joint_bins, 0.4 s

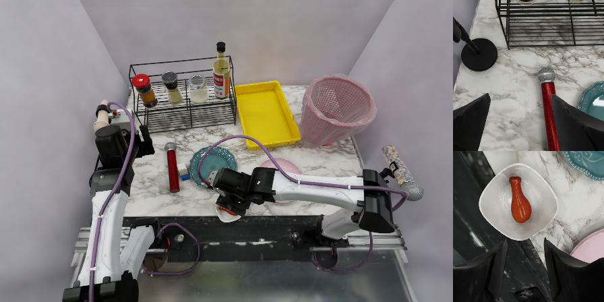R joints 73 90 69 -48 4 5, 98 3 107, 15 32 -94, 92 -39 2, 48. L joints 7 46 47 -27 0 0, 285 343 230, 89 12 -44, 13 -99 0, 72. Camera -113 44 852, 49 -1 -87, -1 -100 0

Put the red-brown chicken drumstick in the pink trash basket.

128 128 128 128 128 128 143 128 128 128 128 128 128 212
